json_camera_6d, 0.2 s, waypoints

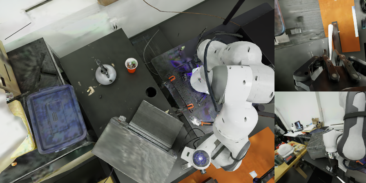R 356 407 1085, 26 37 89, 27 86 -43, 25. Camera 1187, 0 -26 -97
{"arm": {"position": [0.356, 0.407, 1.085], "rotation": [0.927, -0.355, -0.124, 0.271, 0.860, -0.433], "gripper": 0.025}}

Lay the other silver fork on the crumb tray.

{"arm": {"position": [0.359, 0.418, 1.095], "rotation": [0.932, -0.346, -0.109, 0.264, 0.853, -0.450], "gripper": 0.015}}
